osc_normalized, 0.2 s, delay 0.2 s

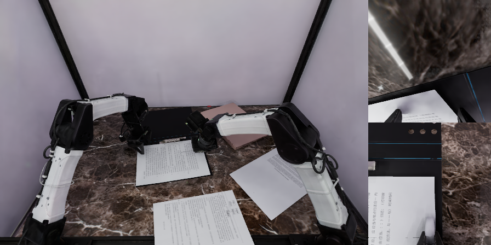R 401 -62 20, 48 7 -88, 15 -99 1, 8. L 408 198 17, -13 -23 -96, 95 -30 -6, 59. Camera -185 2 657, 77 1 -64, 0 -100 -2

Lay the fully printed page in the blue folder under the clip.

[0.000, 0.000, 0.000, 0.000, 0.000, 0.000, 0.55, -0.002, 0.001, 0.000, -0.015, -0.043, 0.009, -0.21]
